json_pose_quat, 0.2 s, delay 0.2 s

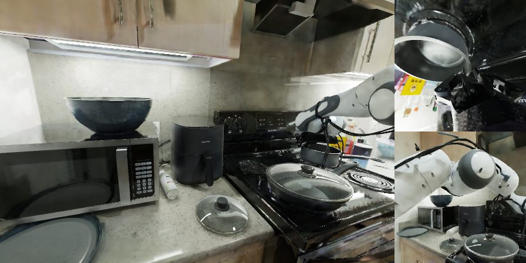R 724 -525 95, 45 -32 -83, 59 81 1, 31. Camera 158 442 386, 88 -41 -24, -41 -91 3
{"arm": {"position": [0.724, -0.525, 0.095], "rotation": [0.277, 0.297, 0.910, -0.087], "gripper": 0.031}}

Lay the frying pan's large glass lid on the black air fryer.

{"arm": {"position": [0.682, -0.487, 0.163], "rotation": [0.236, 0.344, 0.905, -0.085], "gripper": 0.042}}
